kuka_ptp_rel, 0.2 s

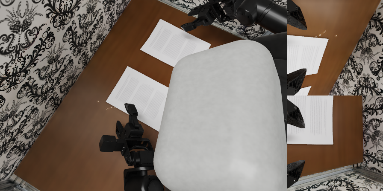R joints 49 -36 -42 -113 -39 39 20, 274 -560 79, 64 -1 -77, -2 -100 0, 74. L joints 24 21 -30 -129 59 22 35, 311 -19 92, 67 -44 -60, 0 -80 59, 87. Camera 163 54 886, 12 -22 -97, -87 -49 0

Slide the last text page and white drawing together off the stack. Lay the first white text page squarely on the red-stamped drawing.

R: PTP_REL {A1 0.17, A2 0.59, A3 -1.65, A4 -1.04, A5 0.27, A6 1.18, A7 1.09}
R: GRIP(92.4)
L: PTP_REL {A1 -0.02, A2 -0.27, A3 -0.25, A4 0.27, A5 -0.39, A6 0.06, A7 0.21}
L: GRIP(92.4)
